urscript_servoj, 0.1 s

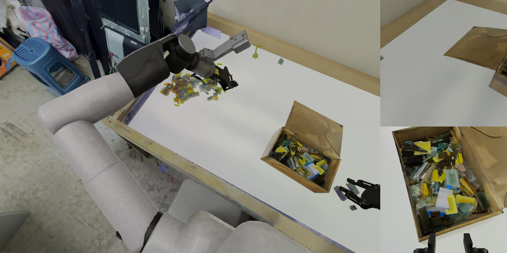R joints 97 93 -97 -102 49 23 65, 389 -299 123, 28 63 -72, 91 -41 0, 35. L joints -121 64 121 -93 -80 30 -38, 526 198 188, 43 -63 -65, -83 -56 0, 2. Camera 108 162 747, 31 17 -94, 49 -87 1
servoj([1.7011, 1.6217, -1.6920, -1.7823, 0.8612, 0.4038, 1.1346]) # right
rq_move(129) # right
servoj([-2.1070, 1.1254, 2.1089, -1.6263, -1.3916, 0.5273, -0.6583]) # left
rq_move(247) # left

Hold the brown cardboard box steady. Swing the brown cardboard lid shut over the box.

servoj([1.7011, 1.6227, -1.6934, -1.7830, 0.8623, 0.4034, 1.1336]) # right
rq_move(134) # right
servoj([-2.0685, 1.0664, 2.1148, -1.5628, -1.4027, 0.4797, -0.6847]) # left
rq_move(246) # left
